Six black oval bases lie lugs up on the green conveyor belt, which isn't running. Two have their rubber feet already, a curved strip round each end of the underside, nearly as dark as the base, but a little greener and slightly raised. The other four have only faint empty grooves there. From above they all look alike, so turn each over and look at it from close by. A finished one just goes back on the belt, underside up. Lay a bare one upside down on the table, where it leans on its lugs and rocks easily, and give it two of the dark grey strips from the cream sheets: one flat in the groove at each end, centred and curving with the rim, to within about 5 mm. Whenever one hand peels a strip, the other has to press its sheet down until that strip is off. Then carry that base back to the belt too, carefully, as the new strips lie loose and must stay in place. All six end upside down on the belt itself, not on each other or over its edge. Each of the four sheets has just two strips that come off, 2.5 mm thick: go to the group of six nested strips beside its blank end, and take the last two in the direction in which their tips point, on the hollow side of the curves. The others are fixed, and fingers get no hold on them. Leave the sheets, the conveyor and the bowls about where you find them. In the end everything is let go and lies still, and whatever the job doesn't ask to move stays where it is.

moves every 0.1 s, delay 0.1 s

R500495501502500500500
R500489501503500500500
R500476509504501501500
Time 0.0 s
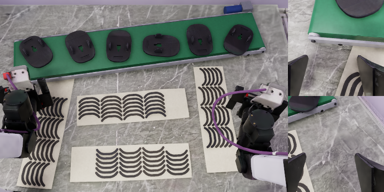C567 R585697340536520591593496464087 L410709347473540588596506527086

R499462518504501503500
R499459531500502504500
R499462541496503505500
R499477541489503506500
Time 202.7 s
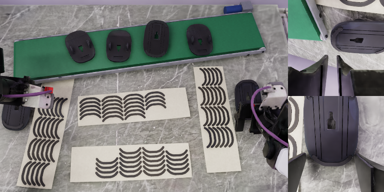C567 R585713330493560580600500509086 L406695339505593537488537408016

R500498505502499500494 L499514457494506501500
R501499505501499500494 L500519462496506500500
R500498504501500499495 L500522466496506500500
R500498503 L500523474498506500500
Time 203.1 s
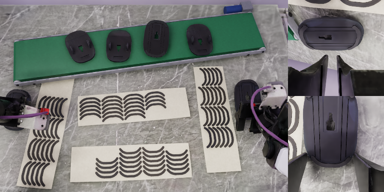C567 R585713330492559580600500509081 L404701323504595530487530406016

R501497503 L501522485501506500500
R502497503501500499492 L502519494503506500500
R502498502501500499492 L503514502504505500500
R502498502501500499487 L503505509505504499500
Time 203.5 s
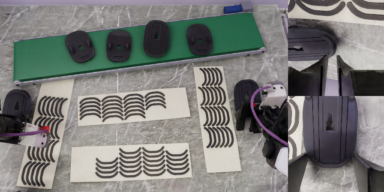C567 R585713331492559581600500509079 L403710314503597525485525404016

R502498502501500499487 L503502510505504499500
R502498502501500499488 L502501508504503499500
R502498502 L504502505502504499500
R501497502 L504501504501504498500
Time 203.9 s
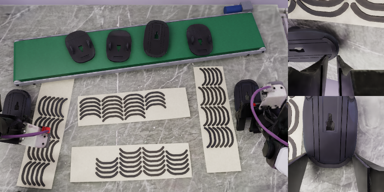C567 R585713331492559581600500509078 L403710316503596528484529405016

R501496502 L504501503501503498500
R501493503502500499490 L504501503501503498500
R502490503503501499490 L505501503501503498500
R501482503503501499490 L504501502501503498500
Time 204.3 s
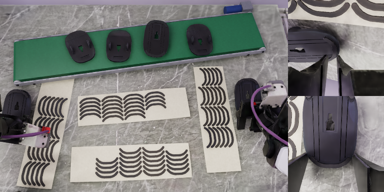C567 R585712331493558581600499510078 L403711316503596529483529406016

R502475504504501499490 L503501501
R501468509501501499490 L502501500
R499467511497500500490
R497472518491500500490
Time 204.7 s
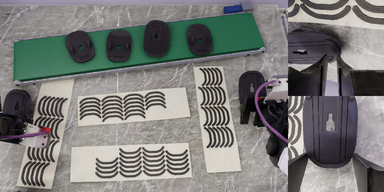C567 R586703335494553585600496509078 L404711317505595530482530406016

R494479521487500501490
R494492513486500501490
R494503513483500502490
R495508514481501502490
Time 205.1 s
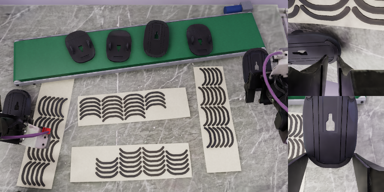C567 R587691346493555583599495511078 L404711317506595530482530406016

R494504519483501501490
R494500525486500501490
R494501525487500501490
R495503524488501501490
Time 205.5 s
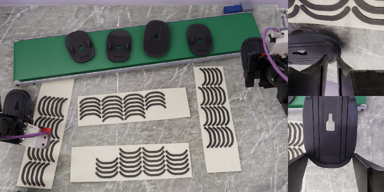C567 R587688356493563577599496513078 L404711317506595530482530406016

R494505526490501502490
R493505527492500502490
R493505527494500502490
R494505530497500503490
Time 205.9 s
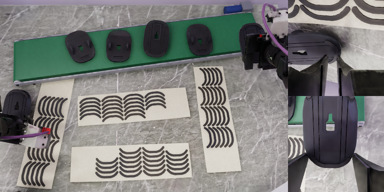C567 R587687369492566574599496514078 L404711317506595530482530406016

R493506532499500503490
R493505530500500503490
R492508534503500504490
R491510536506500504490
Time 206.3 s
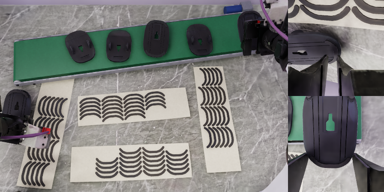C567 R587688380491565575599496515078 L404711317506595530482530406016

R492508532506500504490
R491512530507499504490
R491511525507499504490
R491510522508499504490
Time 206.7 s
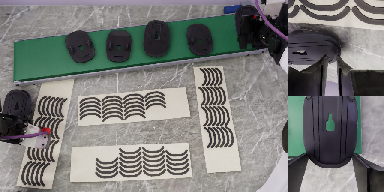C567 R588693389491562578599497514078 L404711317506595530482530406016

R490511517506499504490
R490510512505499504490
R490511507503499503490
R490512504502499503490
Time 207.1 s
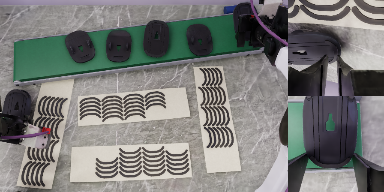C567 R588696394491557581599496514078 L404711317506595530482530406016

R490513501500499503490
R490516498499499503490
R491519495498499503490
R491521494497499503490
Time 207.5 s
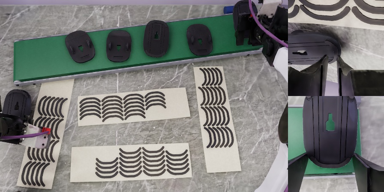C567 R588696397491554583599495514078 L404711317506595530482530406016

R490521493497499504490
R490520493496499504490
R490518493496499503490
R491516493496499503490
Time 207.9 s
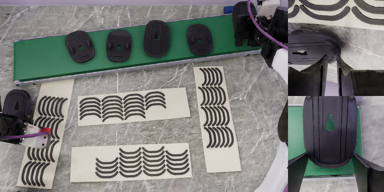C567 R588698397491554584599495514078 L404711317506595530482530406016

R491515493497499503490
R491514493497499503490
R491514493497499503490
R491515492496499503490
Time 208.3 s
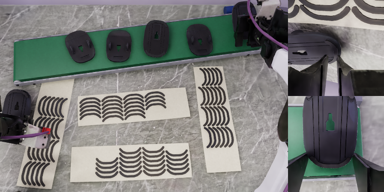C567 R588699397490554584599496514078 L404711317506595530482530406016

R491513493496499503490
R493509495498499502490
R497504497
R499502498
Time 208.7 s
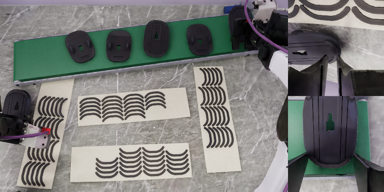C567 R585702395488556582599498515078 L404711317506595530482530406016

R501498501
R501497502
R501497501
R501497501
R501497501
R501497501
R501497501
R501498501
R501498501
R501498501
R501498501
R501498501
R501498501
R501498501
R501498501
R501498501
R501501500499500500490
R501503500
R501506500
R501509500498500500490
R501511499
R501513499497500501490
R501514499497500501490
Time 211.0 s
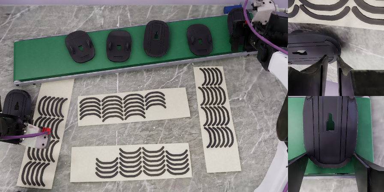C567 R585704395488557581599499515078 L404711317506595530482530406016

R501514498497500501490
R500513498497500500490
R500514498497500500490
R501516498496500500490
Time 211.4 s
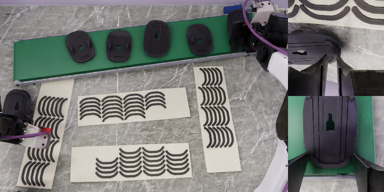C567 R585705394488558581599499515078 L404711317506595530482530406016

R500500500500500500490
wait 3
R500503500499500500505
R500505499 L500501499
R500505499499500500508 L500503499498500500500
R500505499 L501504498
R500505499499500500514 L501506499497500499500
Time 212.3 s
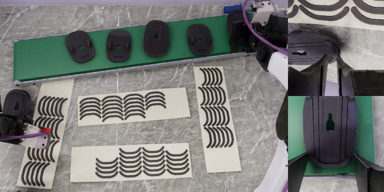C567 R585705394488557581599499515078 L404711316506596529482530406016

R500505499 L500506499497500499500
R500505499 L500507500
R500506499499500500496 L500505501
R500506499 L500503502
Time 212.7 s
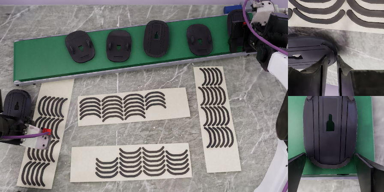C567 R585705395488557581599499515085 L404713315506596526482527405016

R500506498498500500504 L500502502500500500500
R500502499 L500502502
R500498499500500500500 L500502502
R500491500501500500500 L500502502
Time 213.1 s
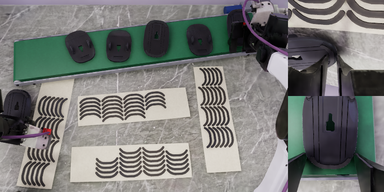C567 R585706395488557581599499516085 L404713316506596526482526405016

R501484500503500500500 L500501502
R500475501505500499500
R500465501506500499500
R501452502509500499500
R501438502512500498500
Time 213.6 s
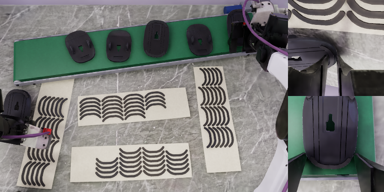C567 R585705395488557581599499516085 L404714316506596526482526405016

R497429501512500498500
R494426499511500498500
R493440498508501499500
R481450497502501499500
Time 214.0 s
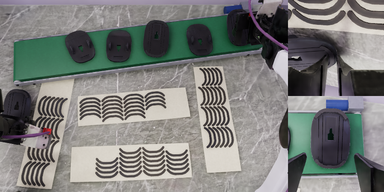C567 R585691396488549586599496516085 L404714316506596526482526405016

R469457495496502499500
R467462494494503499500
R462470491491504499493
R463481488487505500493
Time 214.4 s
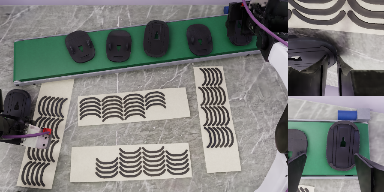C567 R575683397487551585598496518085 L404714316506596526482526405016

R463488486484507500495
R473493488486506500500
R474513487484506499500
R478528486482507499500
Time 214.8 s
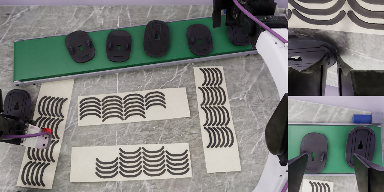C567 R562676397488558581598497517079 L404714316506596526482526405016

R479530487483507499500
R479522489486506499500
R485515491490505499500
R492509495493505499500
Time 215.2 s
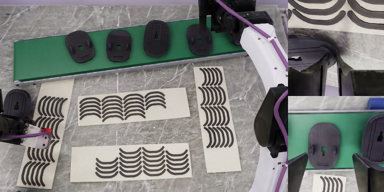C567 R554685395489569571599500515079 L404714316506596526482526405016

R496508497495505499500
R498508497496504499500
R497507497497503499500
R496505498497503499500
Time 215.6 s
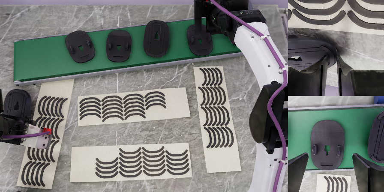C567 R553689394491572568599500513079 L404714316506596526482526405016

R497502498498503499500
R498503499498502498500
R499503500
hold
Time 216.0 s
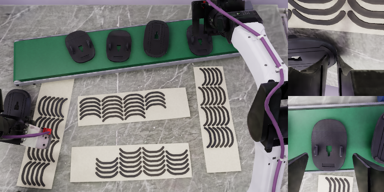C567 R551691395491573567599501512079 L404714316506596526482526405016

hold
R500497499
R500495499
R500495499
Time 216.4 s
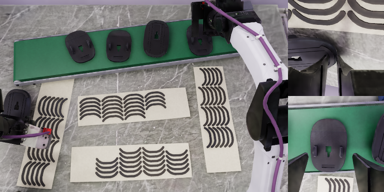C567 R552692395492574567599500512079 L404714316506596526482526405016

R500497499
R500498499
hold
hold
